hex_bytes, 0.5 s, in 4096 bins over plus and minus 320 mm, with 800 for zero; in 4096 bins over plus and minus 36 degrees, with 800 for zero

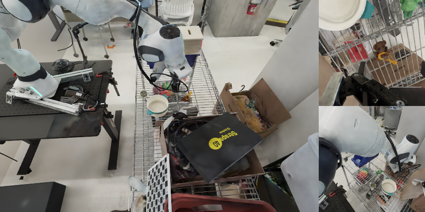R 109 601 572, 22 96 19, 25 -25 94, 88. Camera 754, 0 81 58, 100 0 0

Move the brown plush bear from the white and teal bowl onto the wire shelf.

7FA802805800800800007
